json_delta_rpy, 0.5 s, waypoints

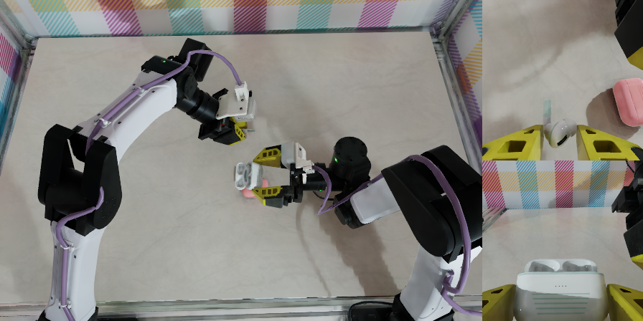R 287 -38 106, 8 99 -7, 100 -8 -1, 60. L 401 -8 91, -12 -69 -71, -99 15 3, 22. Camera -6 2 812, 42 -1 -91, -3 -100 -1

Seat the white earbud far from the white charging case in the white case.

{"right": {"position": {"x": -0.3, "y": 0.2, "z": -0.5}, "rotation": {"roll": -0.4, "pitch": 0.4, "yaw": -0.7}, "grip": 0.20}, "left": {"position": {"x": -92.3, "y": 45.0, "z": 67.4}, "rotation": {"roll": 18.4, "pitch": 0.0, "yaw": 7.7}, "grip": 0.16}}
